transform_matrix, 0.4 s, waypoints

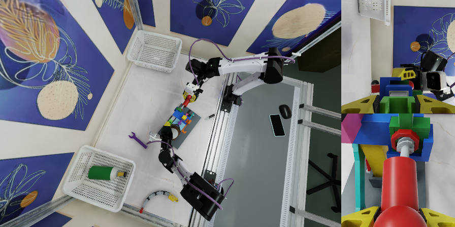R 275 -151 149, 20 84 -51, 96 -26 -6, 28. L 343 21 153, 23 -97 0, 3 1 100, 28. Camera 293 115 847, 8 -22 -97, -95 -31 -1
right matrix: 0.183 0.963 0.196 0.275 0.476 -0.261 0.840 -0.151 0.860 -0.060 -0.507 0.149; gripper: 0.028
left matrix: 0.972 0.032 0.234 0.343 0.233 0.010 -0.972 0.021 -0.033 0.999 0.002 0.153; gripper: 0.028

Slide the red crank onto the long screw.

right matrix: 0.243 0.942 0.231 0.275 0.572 -0.331 0.751 -0.153 0.784 -0.050 -0.619 0.155; gripper: 0.000
left matrix: 0.973 0.035 0.226 0.343 0.226 0.012 -0.974 0.019 -0.037 0.999 0.004 0.153; gripper: 0.000
